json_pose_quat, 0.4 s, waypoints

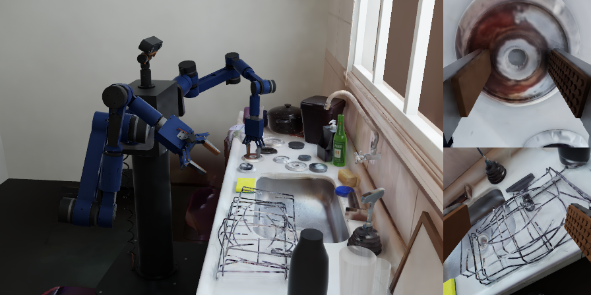R 332 -503 296, 79 1 -61, -32 -84 -43, 75. L 367 311 21, 0 0 -100, 90 -44 0, 48. Base. Camera 579 -1695 790, -17 92 -34, 98 18 0
{"right": {"position": [0.332, -0.503, 0.296], "rotation": [0.130, -0.862, 0.248, -0.424], "gripper": 0.075}, "left": {"position": [0.367, 0.311, 0.021], "rotation": [0.000, 0.848, 0.529, -0.001], "gripper": 0.048}, "base": [0.000, 0.000, 0.000]}

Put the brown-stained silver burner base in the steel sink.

{"right": {"rotation": [0.130, -0.861, 0.248, -0.424]}, "left": {"position": [0.367, 0.311, 0.018], "rotation": [0.002, 0.851, 0.525, 0.002], "gripper": 0.050}, "base": [0.000, 0.000, 0.001]}
